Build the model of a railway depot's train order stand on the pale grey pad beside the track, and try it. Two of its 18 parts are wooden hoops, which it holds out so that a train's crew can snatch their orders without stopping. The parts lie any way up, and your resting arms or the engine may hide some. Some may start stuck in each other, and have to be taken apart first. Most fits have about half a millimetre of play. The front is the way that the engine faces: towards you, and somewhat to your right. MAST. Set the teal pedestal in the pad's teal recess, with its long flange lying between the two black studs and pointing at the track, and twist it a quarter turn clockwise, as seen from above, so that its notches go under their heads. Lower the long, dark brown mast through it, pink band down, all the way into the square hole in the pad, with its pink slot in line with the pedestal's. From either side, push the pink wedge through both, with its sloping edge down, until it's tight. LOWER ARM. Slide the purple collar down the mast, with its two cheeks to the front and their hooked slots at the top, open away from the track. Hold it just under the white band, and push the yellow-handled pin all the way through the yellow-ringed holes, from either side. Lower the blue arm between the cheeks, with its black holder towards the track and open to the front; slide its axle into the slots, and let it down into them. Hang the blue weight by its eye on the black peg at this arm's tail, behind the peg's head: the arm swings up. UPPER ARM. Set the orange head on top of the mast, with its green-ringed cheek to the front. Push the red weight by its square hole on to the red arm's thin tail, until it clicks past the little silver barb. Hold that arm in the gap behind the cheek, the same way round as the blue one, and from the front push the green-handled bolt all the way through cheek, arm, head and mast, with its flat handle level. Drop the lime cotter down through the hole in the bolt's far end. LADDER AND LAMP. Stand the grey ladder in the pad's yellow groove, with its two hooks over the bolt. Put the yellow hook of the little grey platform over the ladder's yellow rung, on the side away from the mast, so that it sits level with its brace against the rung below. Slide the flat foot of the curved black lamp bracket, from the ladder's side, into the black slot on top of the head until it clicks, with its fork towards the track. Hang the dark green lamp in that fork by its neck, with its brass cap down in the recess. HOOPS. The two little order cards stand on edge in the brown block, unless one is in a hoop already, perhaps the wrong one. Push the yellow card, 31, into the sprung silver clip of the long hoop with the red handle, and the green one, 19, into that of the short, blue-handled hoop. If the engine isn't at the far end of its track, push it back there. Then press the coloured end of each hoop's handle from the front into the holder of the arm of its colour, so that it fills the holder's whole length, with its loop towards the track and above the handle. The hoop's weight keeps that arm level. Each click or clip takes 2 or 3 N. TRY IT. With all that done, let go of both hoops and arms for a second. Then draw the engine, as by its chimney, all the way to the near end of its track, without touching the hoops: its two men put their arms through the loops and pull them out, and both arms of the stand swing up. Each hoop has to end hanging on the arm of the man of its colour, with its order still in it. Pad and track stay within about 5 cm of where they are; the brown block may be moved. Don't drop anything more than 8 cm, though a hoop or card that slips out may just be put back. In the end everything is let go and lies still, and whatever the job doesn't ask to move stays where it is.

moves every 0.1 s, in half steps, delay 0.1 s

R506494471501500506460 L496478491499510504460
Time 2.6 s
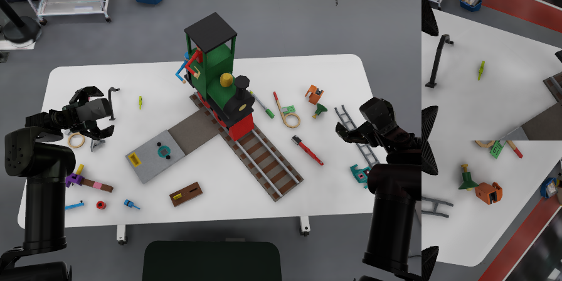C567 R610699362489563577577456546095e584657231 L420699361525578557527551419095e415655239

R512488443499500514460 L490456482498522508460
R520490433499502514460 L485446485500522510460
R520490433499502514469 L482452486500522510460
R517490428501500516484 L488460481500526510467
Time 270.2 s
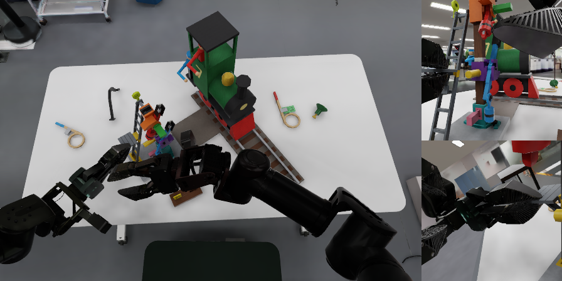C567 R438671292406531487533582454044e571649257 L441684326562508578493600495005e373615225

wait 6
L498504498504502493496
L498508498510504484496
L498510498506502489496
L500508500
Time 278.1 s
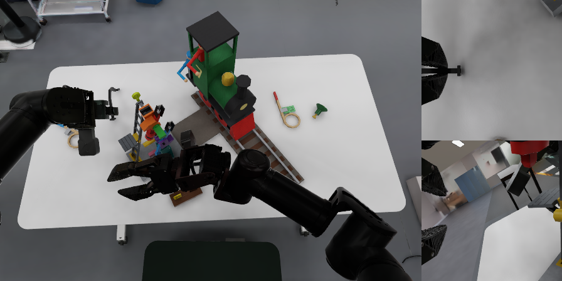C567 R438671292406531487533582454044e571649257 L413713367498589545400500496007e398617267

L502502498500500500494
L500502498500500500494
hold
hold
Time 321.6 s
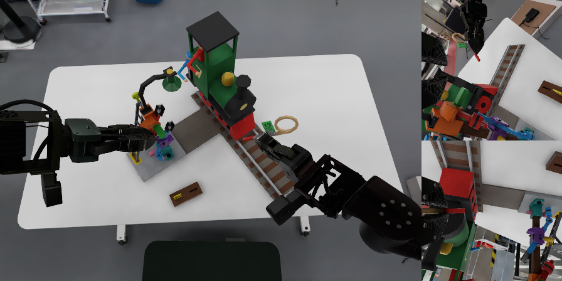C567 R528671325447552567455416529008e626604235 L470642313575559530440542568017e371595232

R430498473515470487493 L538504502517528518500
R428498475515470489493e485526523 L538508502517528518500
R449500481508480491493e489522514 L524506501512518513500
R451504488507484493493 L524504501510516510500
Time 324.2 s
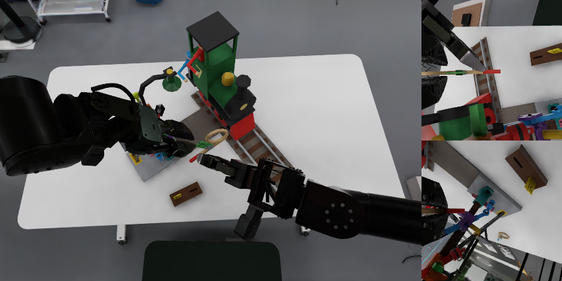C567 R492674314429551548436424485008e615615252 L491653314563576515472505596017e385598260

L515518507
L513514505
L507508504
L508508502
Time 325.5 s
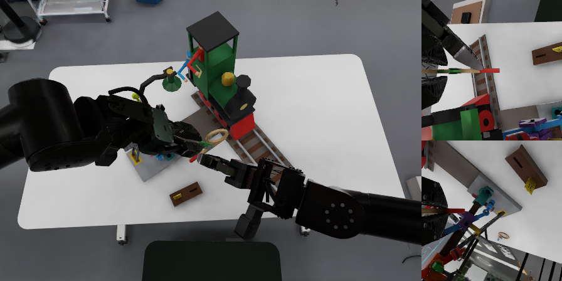C567 R492674314429551548436424485008e615615252 L495658316563576514471506595017e389601263

L502500500500498498483
L500500498500500500489
hold
hold
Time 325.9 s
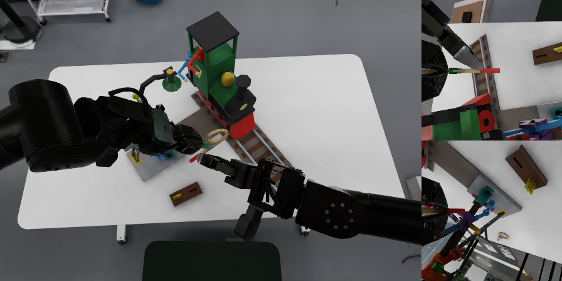C567 R492674314429551548436424485008e615615252 L495659316563576515470506595001e388601263

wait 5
L494494499
L488486498
L484482497
L484482497
L484484497
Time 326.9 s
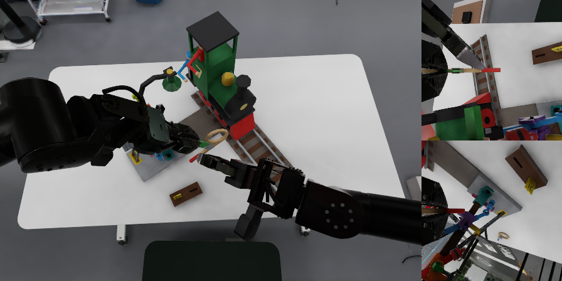C567 R492674314429551548436424485008e615615252 L493656315563576515470505595001e387600262

L487484495
L491490496
L496496497
hold
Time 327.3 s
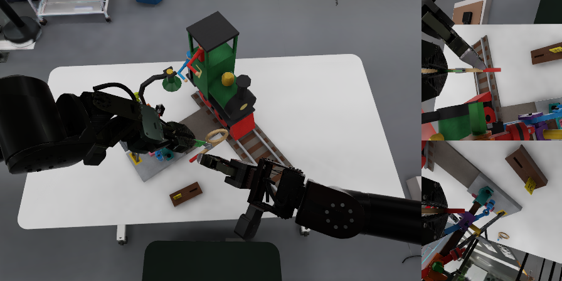C567 R492674314429551548436424485008e615615252 L491653315563576515470505595001e386598261

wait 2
R494526511503494505493 L498502491494498509500
R485552521504488509493 L495502485492494521500
R487568526503486507493 L503496486493496523500
R486570520500486508493 L503500484494496521500
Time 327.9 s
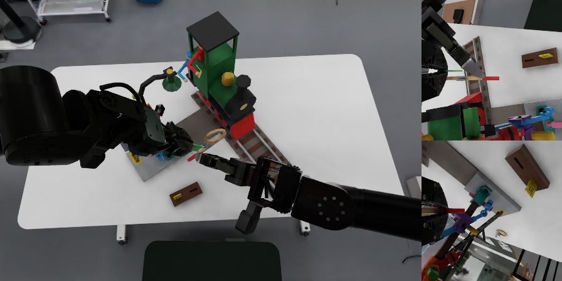C567 R490680316424547545441422480008e613617253 L490654312555582513467507594001e389596265

R489572516500484510493 L501506484493494523500
R492574511500484510493 L500510482491496523500e542456535
R497574504498484510493 L501528484491496523500e540454533
R499578496498484510493 L495548487493494525500
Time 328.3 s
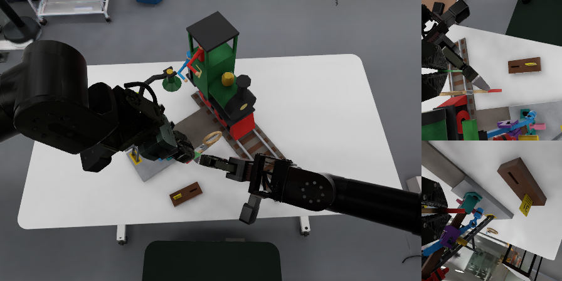C567 R488693319415539536450417473008e607622257 L490656309541591510463506593001e398591273

R501576494496484509493e461540510 L498556481491496523500
R499548494497492505493 L497562483492496521500
R500516502 L497570485492496519500e542484523
R496498501 L497576485492496519500e543484521
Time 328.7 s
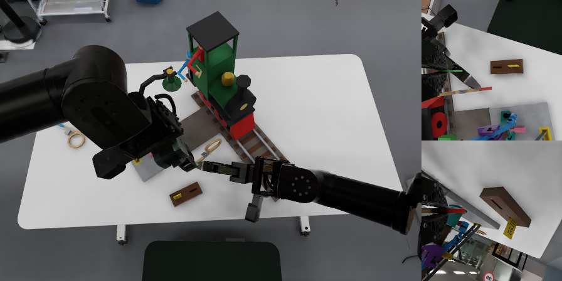C567 R488704318411536528457414472008e601628259 L489668305526596506459505591001e406588278

R498496502 L493548493497498514500
R498496502 L497550493498498512500
L500562492495496513500
L499578484493496515500
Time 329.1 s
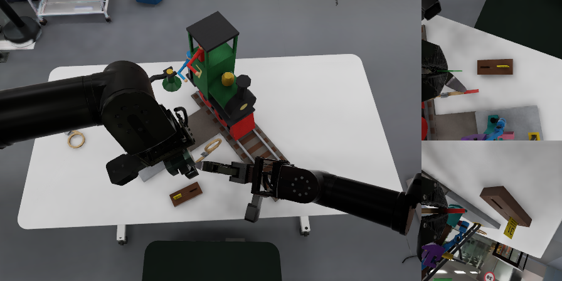C567 R488704318411535528457414471008e601628259 L488679304516599504457503590001e413587281

L498552489496498509500e530504512
L498548489496498509500e531502510
L497550495498498512500
L498554491496496511500
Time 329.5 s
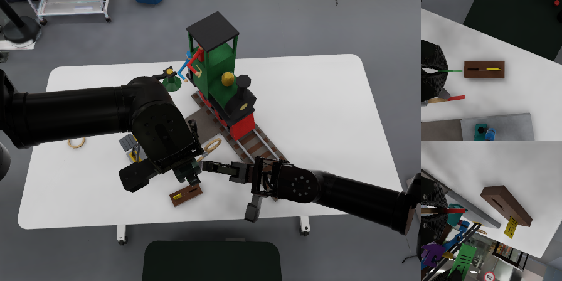C567 R488704318411535528457414471008e601628259 L488690302508600501455502589001e419590284

L500546490496496509500
L501534494497498505500
L501528496
L500524500
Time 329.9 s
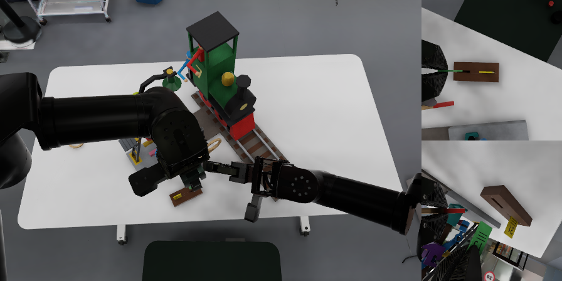C567 R488704318411535528457414471008e601628259 L487698300503600499453502588001e425593285

L500522498
L500518498500500502500
L500518500
L502518500
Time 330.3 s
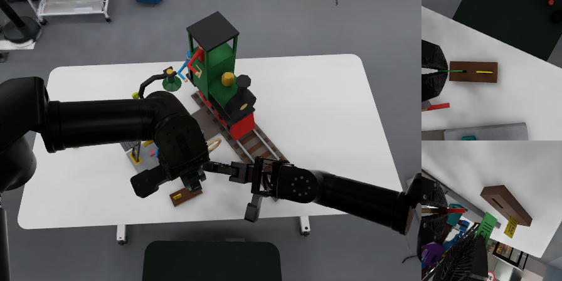C567 R488704318411535528457414471008e601628259 L487701300502600499453502588001e425595285

L500518500
L502512498
L502506500
hold
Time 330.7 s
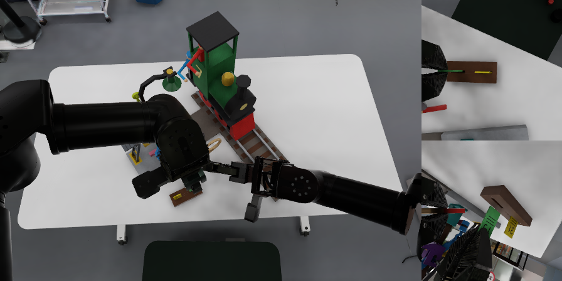C567 R488704318411535528457414471008e601628259 L487704300502600499453502588001e426597285

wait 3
L500508500
L500514502
L500512500
L500510500
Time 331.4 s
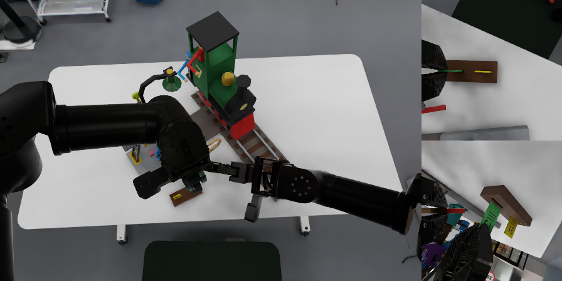C567 R488704318411535528457414471008e601628259 L487705300502600499453502588001e426598285

L500510500
L500508500
hold
hold
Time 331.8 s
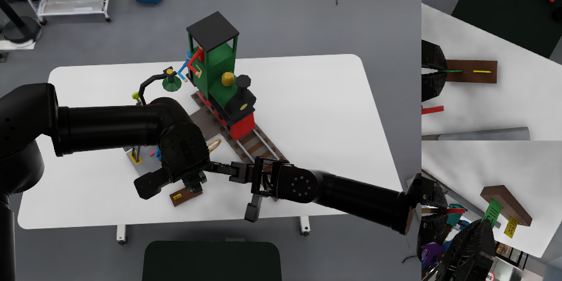C567 R488704318411535528457414471008e601628259 L487707300502600499453502588001e427599285

hold
L500506500
L500510500
L500512500
L500512500
